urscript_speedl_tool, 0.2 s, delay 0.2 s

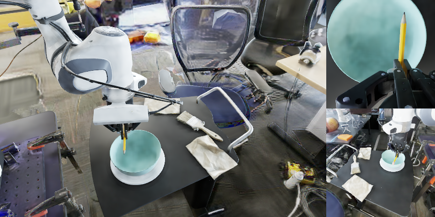R -128 537 444, -2 100 -4, -99 -3 -12, 6. Camera 654, 0 68 73, 100 0 0

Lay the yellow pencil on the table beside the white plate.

speedl(in_tool([-0.105, -0.048, 0.032, 0.00, 0.00, -1.69]), a=5)
rq_move(255)
